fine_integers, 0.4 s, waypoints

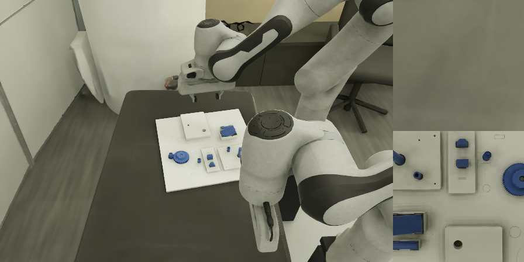R 395 -282 227, 0 0 -100, 99 14 0, 73. L 318 245 304, -6 3 -100, -1 -100 -3, 77. Camera 469 584 919, -3 -71 -71, -100 4 0
39509,-28160,22681,-20528,-23732,11,7298,31825,24536,30384,-31140,211,907,7750

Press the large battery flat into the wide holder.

32635,-31171,10135,-18563,-22258,3738,7800,31824,24539,30382,-31139,211,908,7750
